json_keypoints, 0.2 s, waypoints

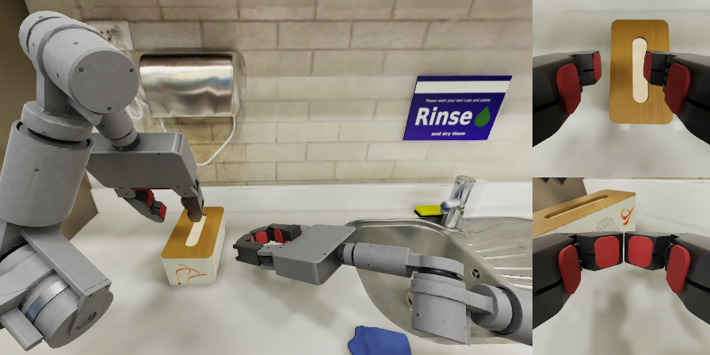R 677 50 67, 60 72 -36, 73 -67 -13, 1. L 675 220 157, 53 0 -85, -5 -100 -3, 76. Base. Camera 124 -1 529, 90 -1 -44, -2 -100 -1
{"right": {"points": [605.1, -35.9, 110.1, 668.9, 57.3, 68.3, 684.3, 43.1, 65.4]}, "left": {"points": [611.8, 220.4, 259.0, 672.7, 172.4, 155.6, 677.2, 268.0, 158.2]}, "base": [0.0, 0.0, 0.000]}

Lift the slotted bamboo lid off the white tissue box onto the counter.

{"right": {"points": [606.8, -31.5, 102.7, 670.4, 61.7, 60.7, 685.1, 48.4, 58.0]}, "left": {"points": [616.6, 221.5, 255.0, 676.0, 174.0, 150.8, 680.5, 268.4, 153.3]}, "base": [-0.3, -0.2, 0.000]}
